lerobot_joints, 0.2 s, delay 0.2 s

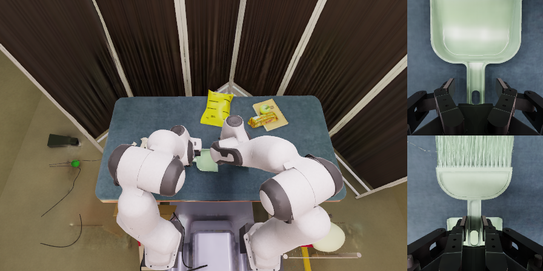R joints 33 0 -9 -148 4 149 63, 409 -64 117, 0 4 -100, -100 -4 0, 20. L joints -29 9 11 -153 -27 162 50, 401 130 42, 0 -12 -99, -100 -5 0, 62. Camera -91 31 1247, 47 2 -88, 3 -100 -1
{"right_j1.pos": 32.8, "right_j2.pos": 0.4, "right_j3.pos": -8.9, "right_j4.pos": -147.6, "right_j5.pos": 4.1, "right_j6.pos": 148.6, "right_j7.pos": 63.3, "right_grip.pos": 24, "left_j1.pos": -28.7, "left_j2.pos": 9.0, "left_j3.pos": 10.7, "left_j4.pos": -152.9, "left_j5.pos": -27.2, "left_j6.pos": 162.3, "left_j7.pos": 50.2, "left_grip.pos": 73}

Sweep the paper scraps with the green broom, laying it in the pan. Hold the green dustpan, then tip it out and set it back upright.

{"right_j1.pos": 33.3, "right_j2.pos": 0.7, "right_j3.pos": -8.4, "right_j4.pos": -147.2, "right_j5.pos": 4.3, "right_j6.pos": 148.5, "right_j7.pos": 64.1, "right_grip.pos": 0, "left_j1.pos": -28.5, "left_j2.pos": 0.2, "left_j3.pos": 15.1, "left_j4.pos": -155.2, "left_j5.pos": -20.8, "left_j6.pos": 156.2, "left_j7.pos": 48.3, "left_grip.pos": 73}
